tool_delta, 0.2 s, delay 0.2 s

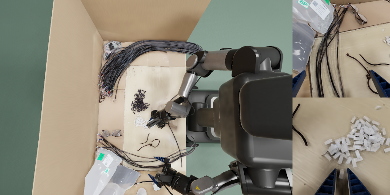R 48 1084 -61, -49 82 -30, -53 0 85, 17. L 51 966 -316, -78 57 25, 30 -1 95, 101. Camera 1096, 1 100 10, 100 -1 0

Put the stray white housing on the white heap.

R499500502500500500497
